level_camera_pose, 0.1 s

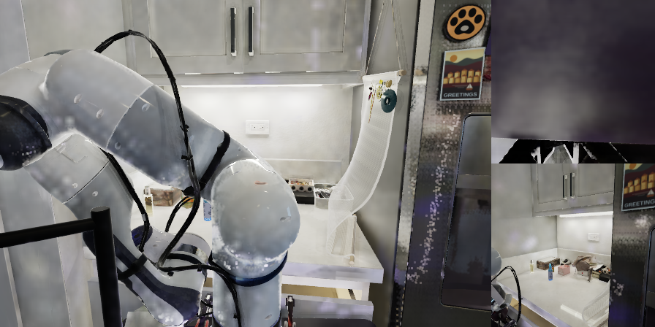R -174 584 672, 15 91 38, -98 10 14, 56. Camera 414, 0 21 98, 100 0 0
R457646418515591538402510514056

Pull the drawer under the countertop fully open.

R456639414515592537401511513056
